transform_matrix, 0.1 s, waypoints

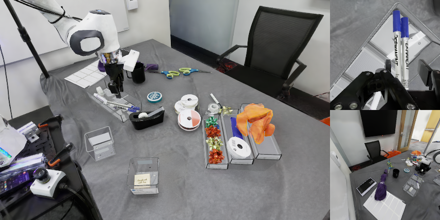R 477 -14 116, -2 3 -100, -65 -76 -1, 47. Camera 267 -737 620, 40 64 -66, 82 -57 -7
matrix: 0.758 -0.652 -0.017 0.477 -0.651 -0.758 0.027 -0.014 -0.030 -0.010 -0.999 0.116; gripper: 0.047

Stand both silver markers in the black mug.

matrix: 0.790 -0.613 -0.026 0.478 -0.613 -0.790 0.018 -0.018 -0.031 0.002 -1.000 0.104; gripper: 0.046
